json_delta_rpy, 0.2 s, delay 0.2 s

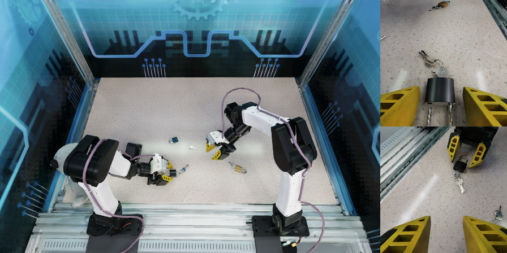R 255 -58 102, -40 67 -63, 86 50 -1, 33. L 208 114 15, 6 -89 -45, -100 -8 2, 46. Camera -166 19 938, 55 1 -83, 1 -100 -1

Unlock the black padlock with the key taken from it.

{"left": {"position": {"x": -2.5, "y": 11.2, "z": 32.1}, "rotation": {"roll": 0.0, "pitch": 0.0, "yaw": -0.1}}}
